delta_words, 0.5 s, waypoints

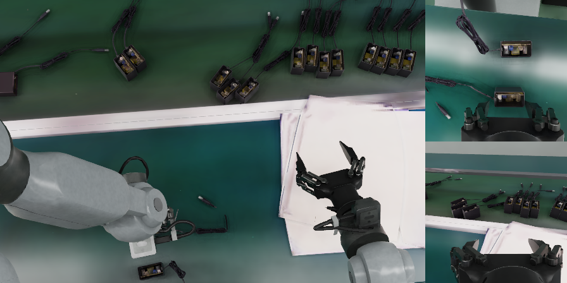R 211 1149 267, -21 57 80, 97 0 26, 89. L -129 1220 127, 0 100 0, -98 1 -22, 65. Camera 1252, 0 97 24, 100 0 0

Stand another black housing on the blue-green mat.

L left 8 up 55 away 37 tipaway 1 ccw 12 open 1
